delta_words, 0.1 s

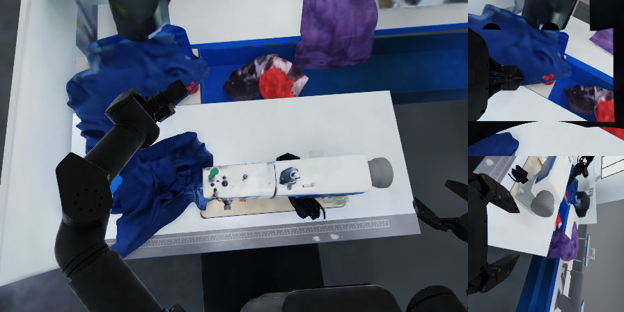R 578 792 77, -34 59 73, 90 -4 44, 108. L -227 916 402, -2 86 51, 52 44 -73, 0. Camera 948, 1 98 21, 100 -1 0

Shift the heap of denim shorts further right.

L left 13 down 3 ccw 1 tipleft 1
